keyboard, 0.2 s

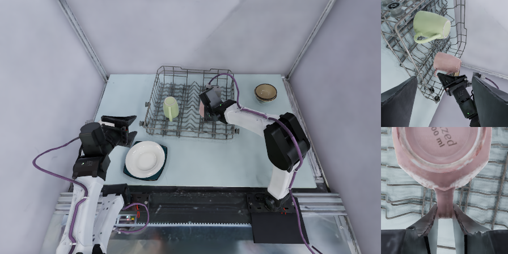R 76 761 509, -6 76 64, 100 5 4, 15. L -246 628 381, 14 44 89, 16 -89 42, 69. Camera 855, -2 86 51, 100 2 0

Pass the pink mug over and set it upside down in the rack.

R> f5 x15 L> a1 f1
